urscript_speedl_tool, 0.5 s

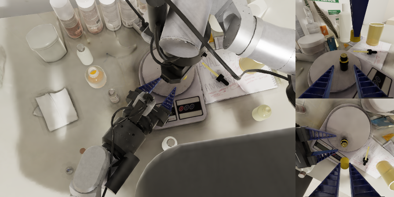R 88 748 232, 2 100 -1, 64 -1 77, 21. L 51 821 221, 59 18 79, 80 1 -60, 46. Camera 895, 0 98 22, 100 0 0

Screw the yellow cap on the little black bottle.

speedl(in_tool([0.031, -0.010, 0.020, 0.01, 0.02, -0.27]), a=5) # right
rq_move(255) # right
speedl(in_tool([-0.006, -0.002, 0.024, 0.00, 0.00, 0.00]), a=5) # left
rq_move(139) # left
